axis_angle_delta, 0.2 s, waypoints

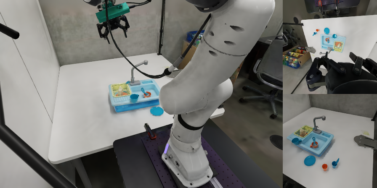R 472 141 539, 14 -25 -96, 4 97 -25, 88. Camera -328 317 796, 75 -29 -59, -36 -93 0

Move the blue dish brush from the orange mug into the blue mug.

position: 1.1 -2.9 -3.5; rotation: 0.35 0.06 0.93 5.3
